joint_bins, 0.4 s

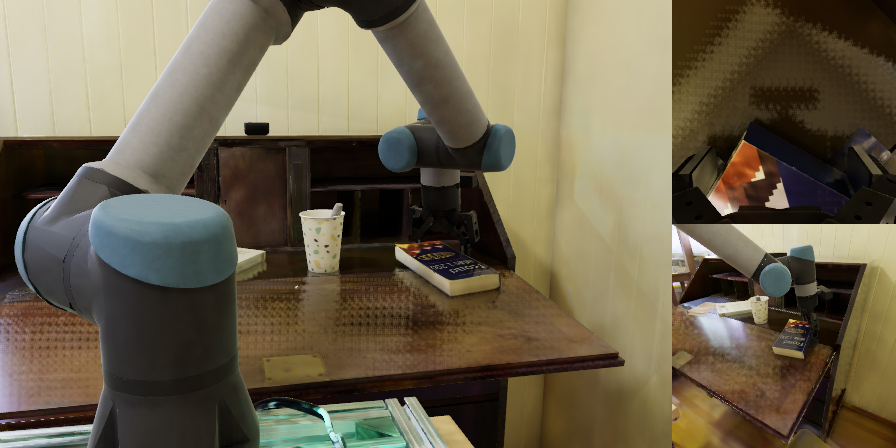R joints -231 -51 88 -137 -89 -6, 562 -471 15, 13 -12 -98, -71 -71 -1, 85. Camera -480 -62 280, 97 -17 -18, -18 -98 0

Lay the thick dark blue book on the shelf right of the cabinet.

123 119 145 118 132 123 255
